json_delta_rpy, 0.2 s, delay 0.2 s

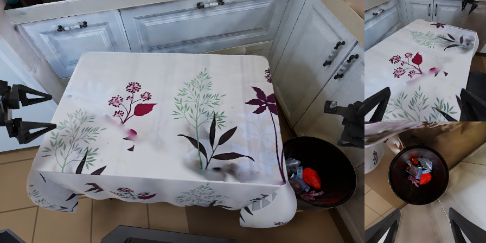R 574 -486 83, 13 4 -99, 93 -34 11, 69. L 502 333 195, 46 -79 -42, -87 -50 0, 99. Base. Camera 209 -78 677, 52 9 -85, 12 -99 -4

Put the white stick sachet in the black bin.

{"done": true}
